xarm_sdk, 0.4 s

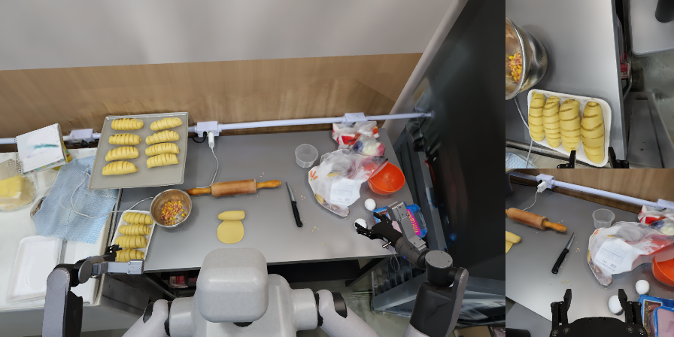R 259 -421 228, 75 33 -57, 41 -91 1, 70. L 228 448 87, 42 -4 -91, -90 8 -42, 49. Camera -97 -18 1144, 54 -3 -84, -6 -100 0
right.set_servo_cartesian([259.5, -421.4, 227.6, 179.3, -54.9, 24.5])
right.set_gripper_position(850)
left.set_servo_cartesian([228.5, 447.6, 87.2, -155.1, 0.0, -95.0])
left.set_gripper_position(595)

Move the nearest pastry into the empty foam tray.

left.set_servo_cartesian([246.5, 446.5, 45.8, -162.0, -0.4, -95.5])
left.set_gripper_position(593)
